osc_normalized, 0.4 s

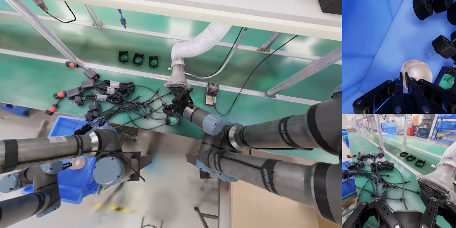R 353 0 176, 62 56 -55, 67 -74 0, 88. L 4 686 -100, 12 4 -99, 31 -95 0, 10. Camera 72 2 769, 31 -2 -95, -3 -100 2

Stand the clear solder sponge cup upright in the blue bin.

[0.000, 0.000, 0.000, 0.000, 0.000, 0.000, -1.00, 0.000, 0.003, -0.011, 0.000, 0.000, 0.000, 1.00]
